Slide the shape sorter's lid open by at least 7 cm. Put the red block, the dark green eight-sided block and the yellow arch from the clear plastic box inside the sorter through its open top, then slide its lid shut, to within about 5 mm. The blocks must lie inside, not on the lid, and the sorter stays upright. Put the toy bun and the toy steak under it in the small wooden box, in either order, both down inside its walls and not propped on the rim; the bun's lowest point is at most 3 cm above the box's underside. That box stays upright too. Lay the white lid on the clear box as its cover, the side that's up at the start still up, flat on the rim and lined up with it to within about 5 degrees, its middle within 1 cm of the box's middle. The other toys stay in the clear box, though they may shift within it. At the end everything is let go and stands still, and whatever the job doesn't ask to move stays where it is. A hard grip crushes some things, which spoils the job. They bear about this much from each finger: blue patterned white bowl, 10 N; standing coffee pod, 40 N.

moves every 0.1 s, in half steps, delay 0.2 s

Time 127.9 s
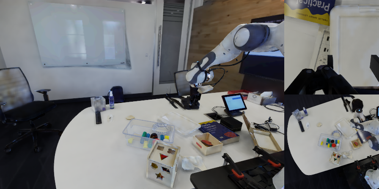C520 R606619502508600501416507446058e623492401

hold
hold
hold
hold
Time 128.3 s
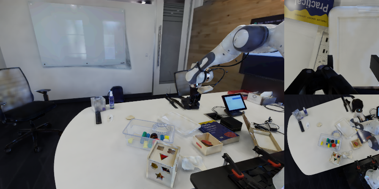C520 R606619502507600499416506447058e623493401

hold
R501516510500498500486
R501532524500498502486
R501566552500498502488
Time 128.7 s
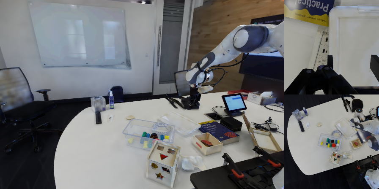C520 R606619502507600500416506446057e623494402

R500596576
R501620586502498502500
R501634588
R502626566
